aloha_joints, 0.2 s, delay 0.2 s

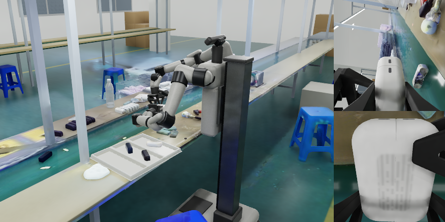R joints -65 24 -69 -79 -20 -45 -79, 410 -15 126, -17 0 -99, 0 100 0, 59. L joints -4 37 -21 -99 -60 -70 4, 358 8 129, 0 -100 -1, -17 1 -98, 27. Camera -785 1532 807, 55 -76 -34, -81 -59 0
[-0.066, 0.640, -0.369, -1.727, -1.040, -1.227, 0.067, 0.30, -1.134, 0.415, -1.203, -1.372, -0.355, -0.786, -1.382, 0.66]

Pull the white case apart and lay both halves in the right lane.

[-0.062, 0.642, -0.368, -1.731, -1.035, -1.221, 0.065, 0.00, -1.134, 0.415, -1.203, -1.372, -0.354, -0.786, -1.382, 0.86]
